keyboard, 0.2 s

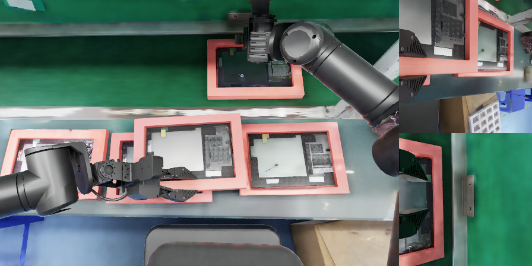R 123 719 518, 1 82 58, 100 0 -1, 45. L -57 759 99, 70 71 4, 4 1 -100, 28. Camera 852, -4 95 31, 100 4 0

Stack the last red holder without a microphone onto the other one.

R> x1 L> a27 s1 x11
